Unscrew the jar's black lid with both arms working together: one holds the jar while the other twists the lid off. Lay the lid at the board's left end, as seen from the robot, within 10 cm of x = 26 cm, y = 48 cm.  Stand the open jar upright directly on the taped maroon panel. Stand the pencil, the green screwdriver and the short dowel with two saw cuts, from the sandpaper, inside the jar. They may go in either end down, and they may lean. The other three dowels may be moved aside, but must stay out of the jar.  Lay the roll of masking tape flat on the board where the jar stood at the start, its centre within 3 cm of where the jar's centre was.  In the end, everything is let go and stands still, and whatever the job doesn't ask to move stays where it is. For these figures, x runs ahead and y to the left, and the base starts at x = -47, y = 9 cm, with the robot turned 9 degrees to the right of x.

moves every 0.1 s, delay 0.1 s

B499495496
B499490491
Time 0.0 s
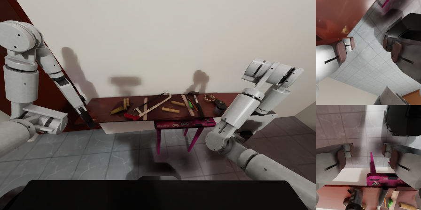C544 R612655330502600498400502497101e569609309 L393630349501600492576494435102e366586321 E500545

R499500498 B498485486
R499500499 B498481484
B497480482
B497480481
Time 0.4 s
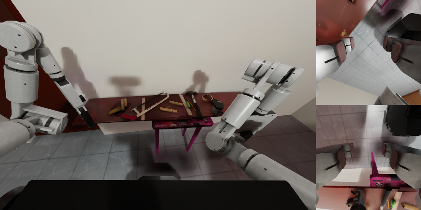C544 R610655325502600498400502498101e566609304 L392630346501600492575494434102e364587318 E500545

B497480481
B497480481
B497480480
B497480480
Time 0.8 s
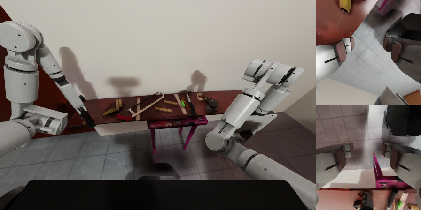C544 R612654324502600498400502498101e568609303 L393629345501600492575494434102e365586317 E500545

B496480480
B496480480
B496480480
B497480480
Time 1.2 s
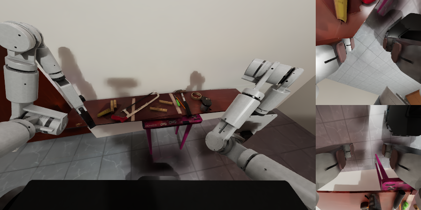C544 R611653321502600498400502499101e566607301 L393628346501600492574494433102e364585318 E500545

B497480480
B497480480
B497480480
B497481480
